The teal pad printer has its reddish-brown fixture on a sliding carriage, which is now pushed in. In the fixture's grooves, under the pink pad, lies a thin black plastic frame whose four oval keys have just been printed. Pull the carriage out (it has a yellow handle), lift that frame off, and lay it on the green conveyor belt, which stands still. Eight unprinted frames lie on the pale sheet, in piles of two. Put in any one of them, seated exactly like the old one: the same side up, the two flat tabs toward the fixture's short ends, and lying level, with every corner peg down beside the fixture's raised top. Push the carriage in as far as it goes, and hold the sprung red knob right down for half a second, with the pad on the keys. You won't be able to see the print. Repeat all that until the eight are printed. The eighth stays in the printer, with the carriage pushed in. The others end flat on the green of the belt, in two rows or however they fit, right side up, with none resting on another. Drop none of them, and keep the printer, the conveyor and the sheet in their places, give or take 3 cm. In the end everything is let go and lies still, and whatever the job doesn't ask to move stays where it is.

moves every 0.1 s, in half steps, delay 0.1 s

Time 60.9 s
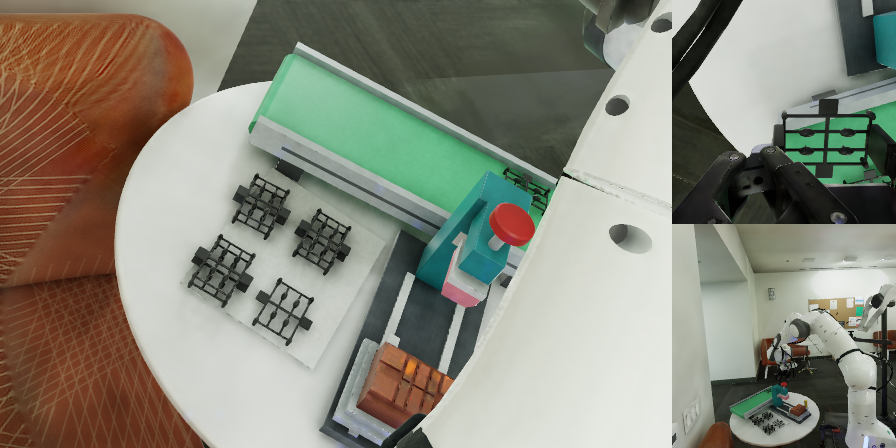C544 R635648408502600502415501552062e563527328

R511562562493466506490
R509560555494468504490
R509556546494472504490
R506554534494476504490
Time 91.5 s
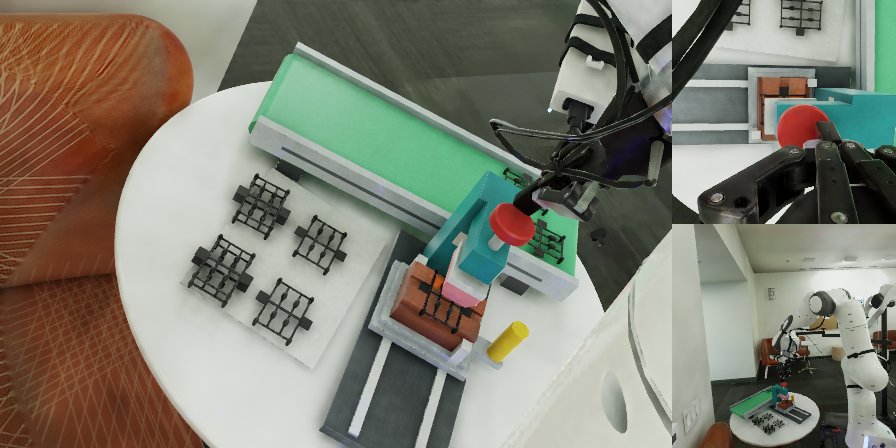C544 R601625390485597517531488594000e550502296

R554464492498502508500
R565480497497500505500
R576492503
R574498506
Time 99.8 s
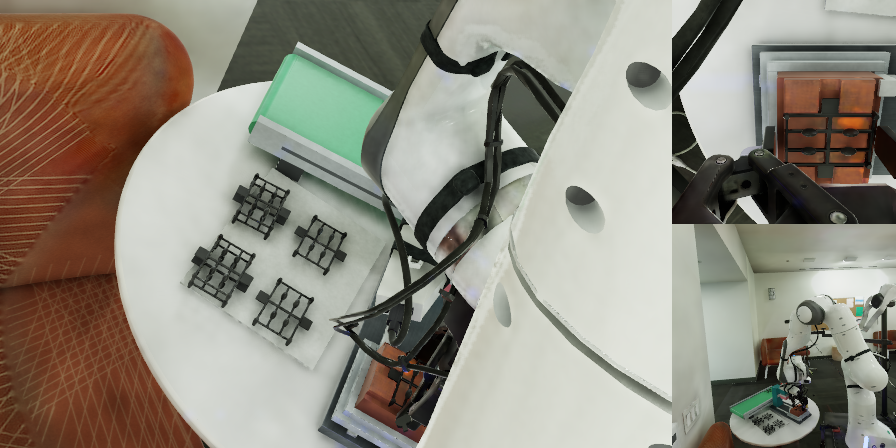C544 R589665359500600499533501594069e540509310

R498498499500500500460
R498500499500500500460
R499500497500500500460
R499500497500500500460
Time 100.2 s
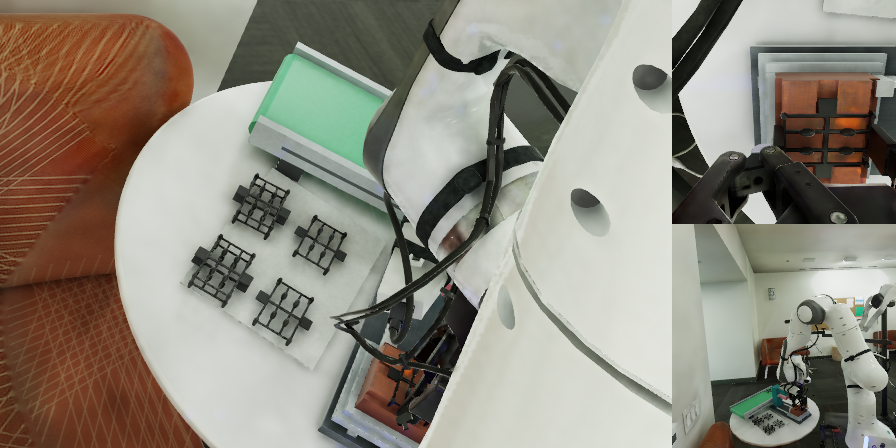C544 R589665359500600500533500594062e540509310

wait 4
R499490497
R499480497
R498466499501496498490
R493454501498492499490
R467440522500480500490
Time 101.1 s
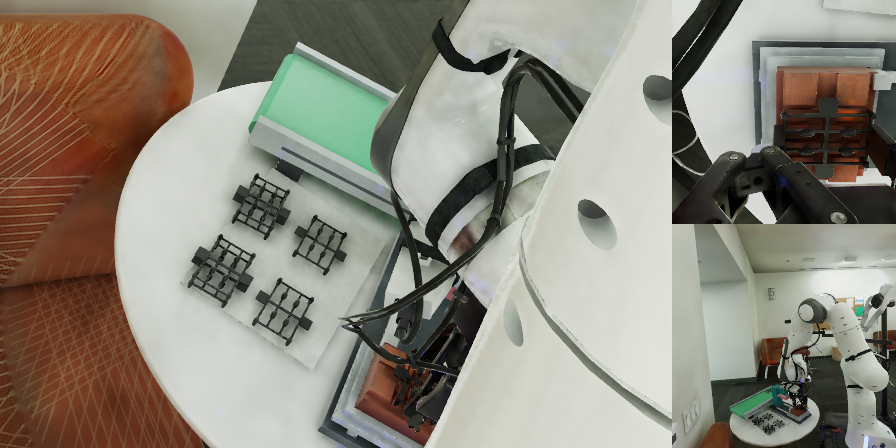C544 R590662359500600500532500595062e540507307

R445430543500468500490
R432434561500464500490
R430442569500464500490
R441452569500466500490
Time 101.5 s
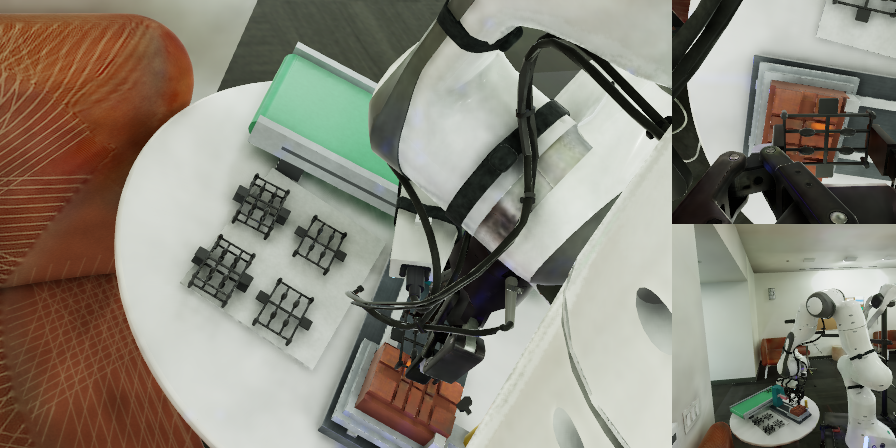C544 R583653364500600500515500599062e541503299

R461458579499466497490
R474460587499466497490
R484464590500464496490
R494470597498462495490
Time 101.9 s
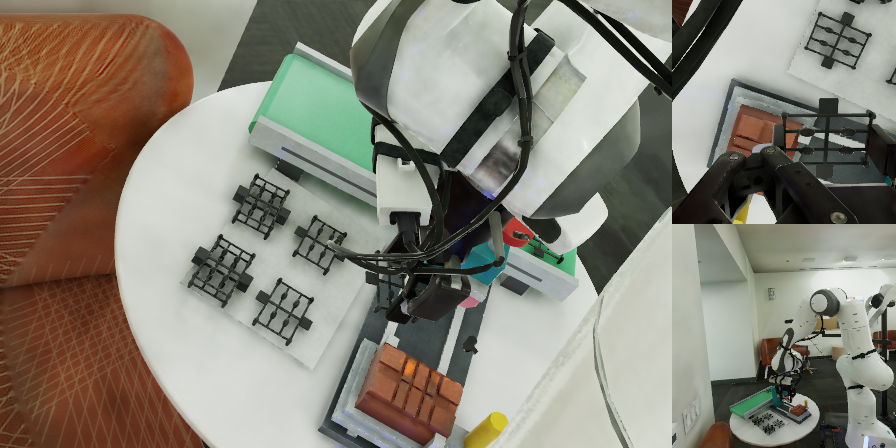C544 R575647375497600501498499600062e541502296

R504478599497460492490
R511486598495462491490
R514494602495462491490
R514498606495462491490
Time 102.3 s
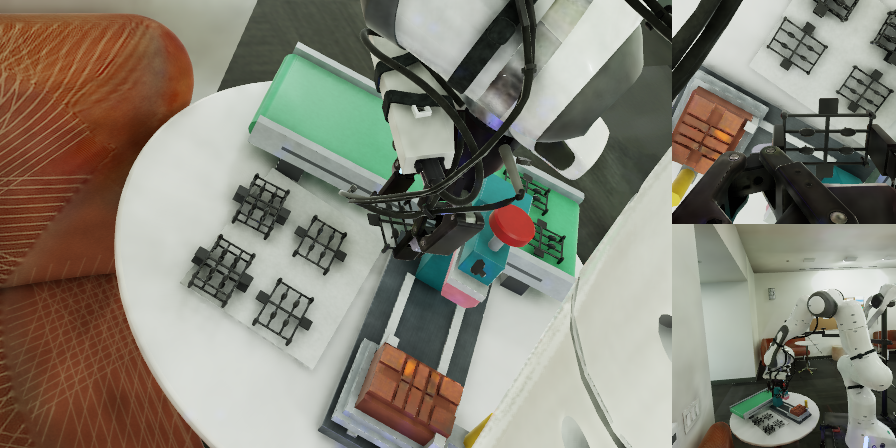C544 R574641387497600502478497598062e539504300

R515502604494464493490
R521508607494462493490
R524514609494462493490
R525518607494462493490
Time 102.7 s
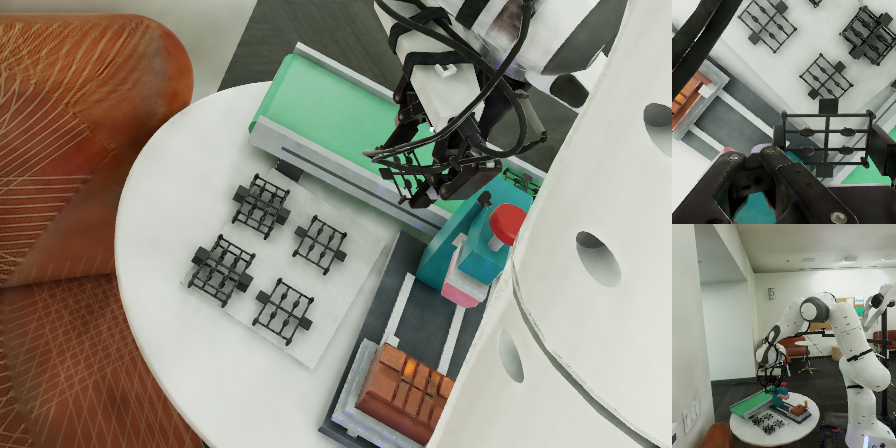C544 R576637401497600502460497592062e537508308

R532526606494462493490
R537532606494462495490
R538536602494462495490
R545544598495462496490
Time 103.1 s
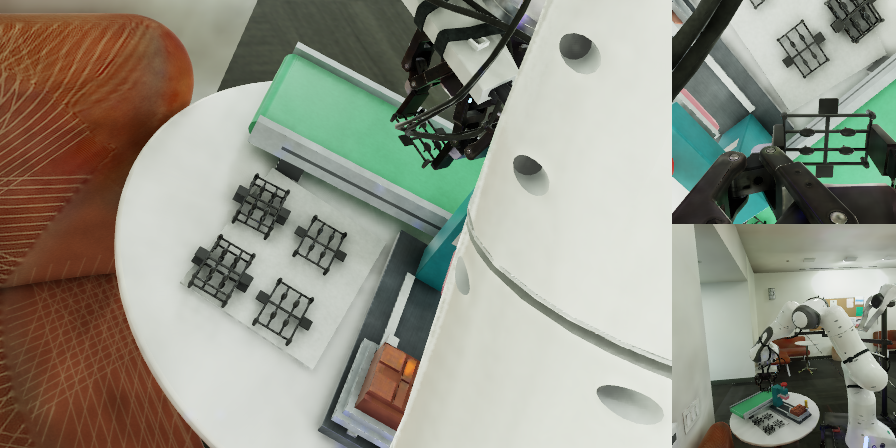C544 R581636414499600502443497582062e538514317

R550550596495460497490
R551556590495462497490
R555562585495462497490
R558568583495460497490
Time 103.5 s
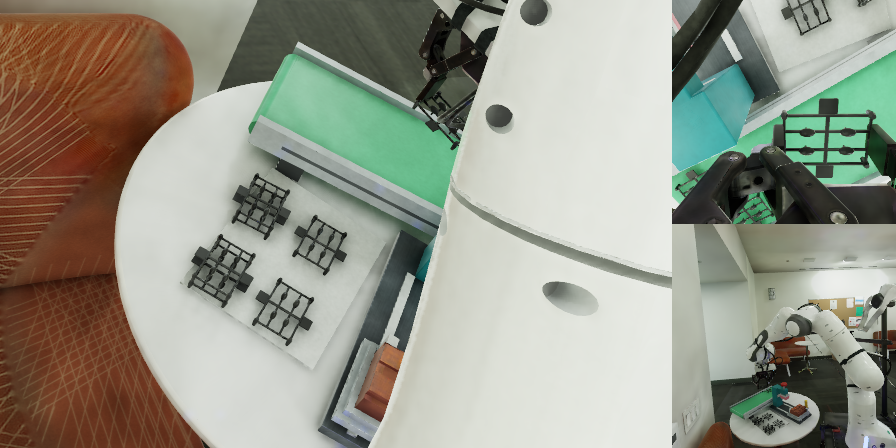C544 R589638425499600502429498570062e541522326

R557570577495462497490
R557576575496462500490
R556580573496460500490
R553582571496462500490
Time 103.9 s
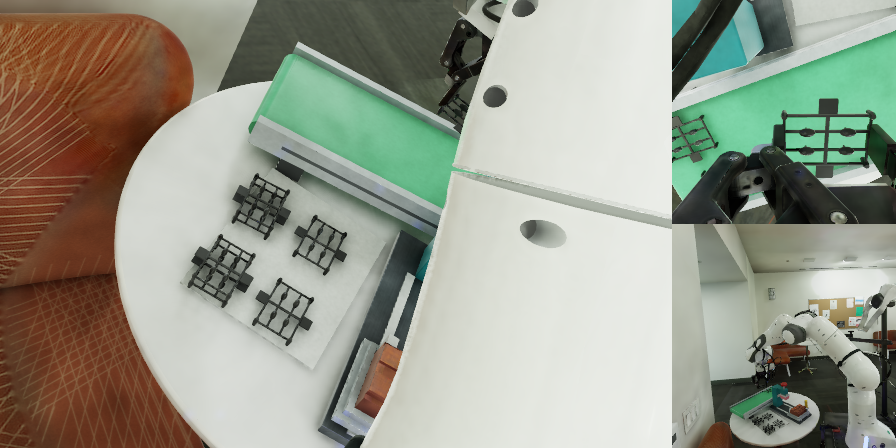C544 R600642433500600501417499555062e548532333

R546588566496464500490
R538588560496466500490
R528586553496470498490
R518578546496476498490
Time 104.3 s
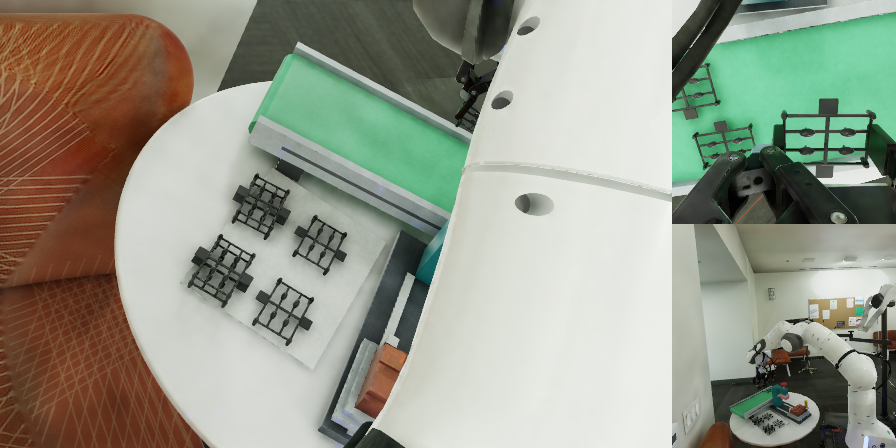C544 R609649439500600501408499540062e555542339

R507574537496480498490
R498570528496484500490
R494566522496486500490
R492564518496488500490
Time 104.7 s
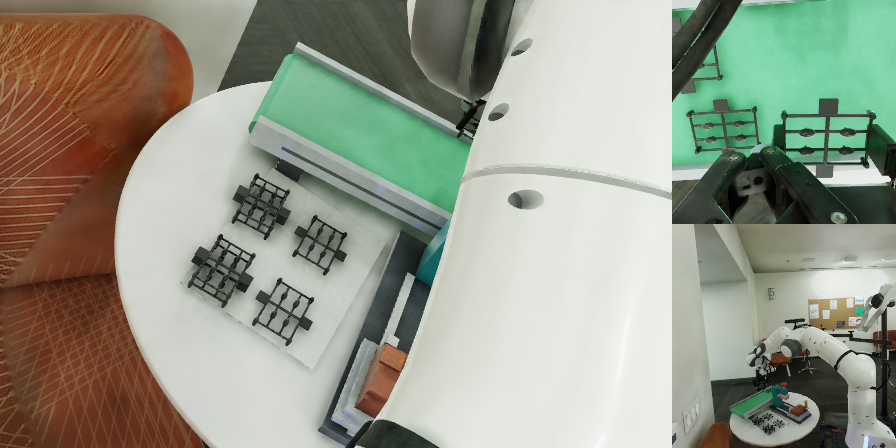C544 R613654443500600501405500531062e559549342

R492560516497490501490
R490560513497492501490
R489560510497494501490
R489556510
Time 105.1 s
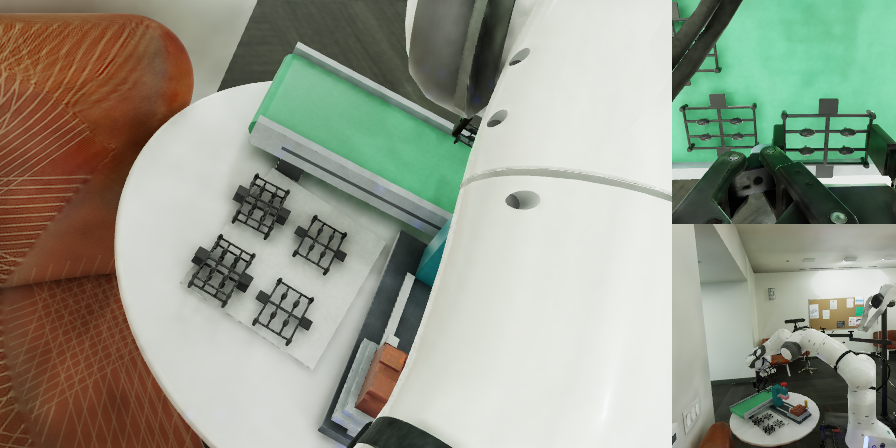C544 R613657444499600501404499528062e560553342

R489552510
R488546512
R486544511
R486542511
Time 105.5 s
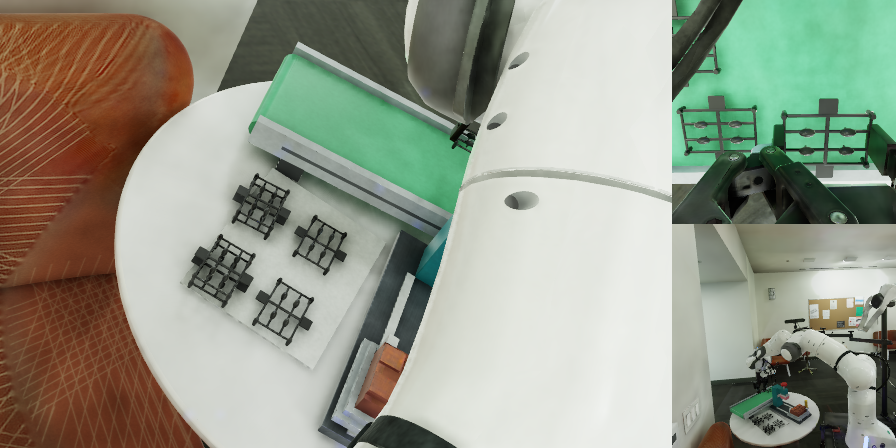C544 R613659444499600501404499527062e561554343

R487542509
R489538508
R496528505
R502514505
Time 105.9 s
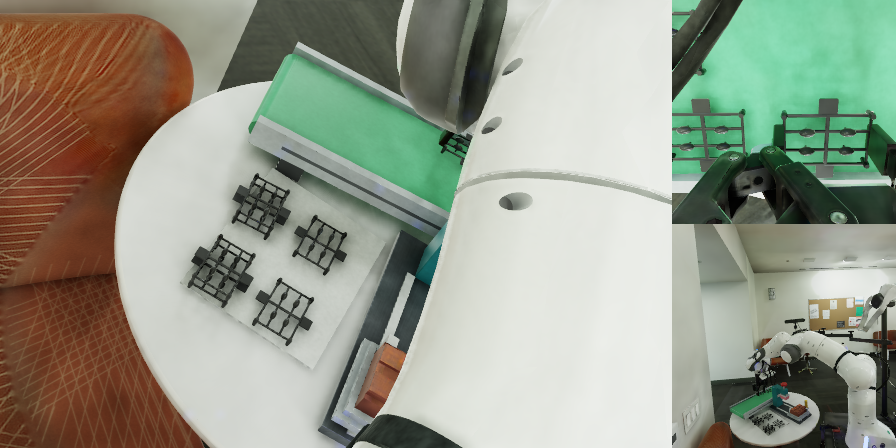C544 R611663444499600500403499526062e561557343

R505502504
R503494504
R502492501
R499496497
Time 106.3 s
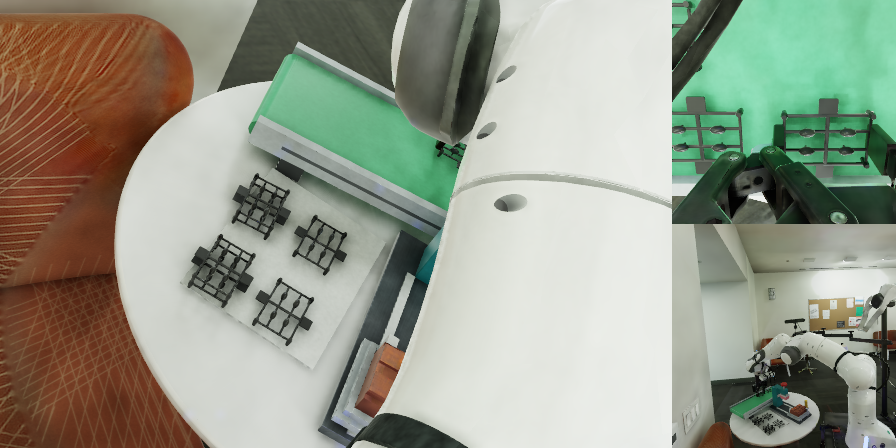C544 R612665445499600500403499525062e561559344

R497498496
R498498495
R498498495
R498498495
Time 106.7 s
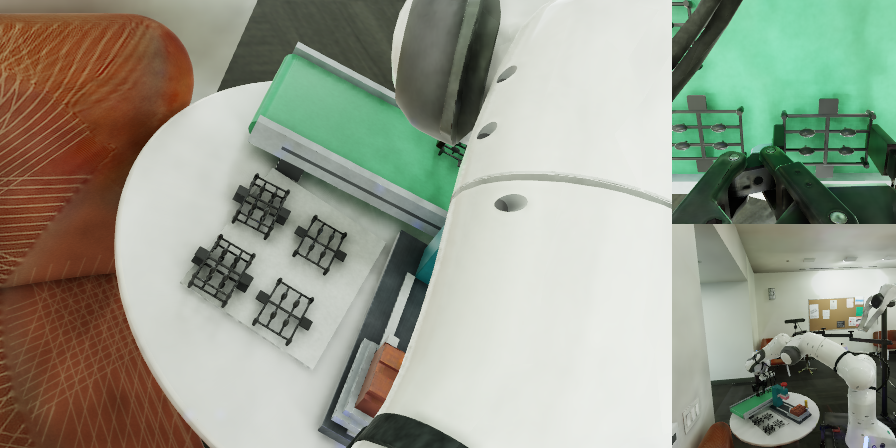C544 R612664446499600500403499526062e562559344

R497498496
R497498496
R499502497
R499508497
R499510497
R501512498
R502510501
R504508502
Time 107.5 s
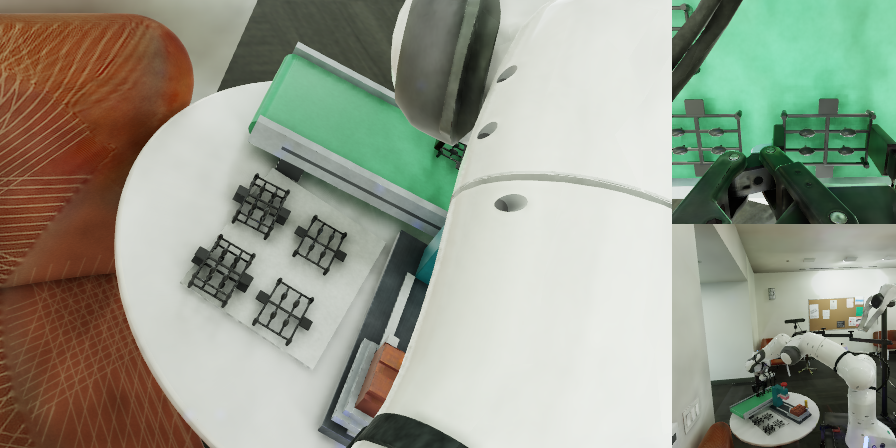C544 R612665445499600500403499526062e561559344

R504508502501500498517
R504508502501500498517
R504508502501500498517
R503506504501500498510
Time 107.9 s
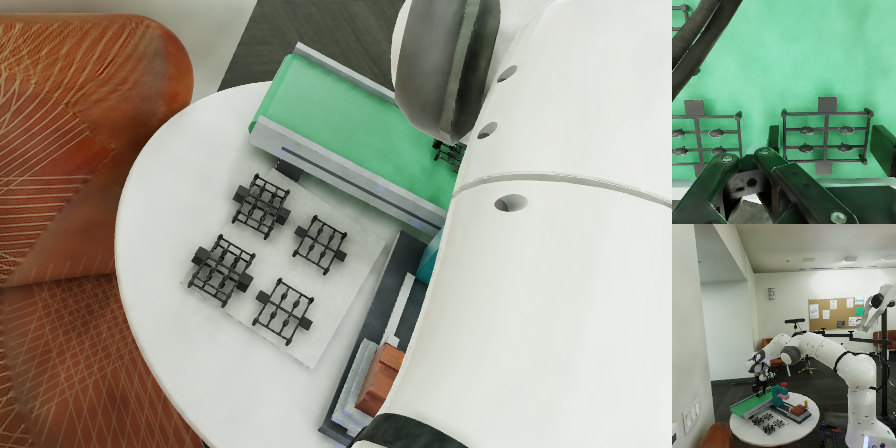C544 R612665445499600500403499526073e561559344

R502496501
R499486497
R495470496500506500500
R488456492500510500500
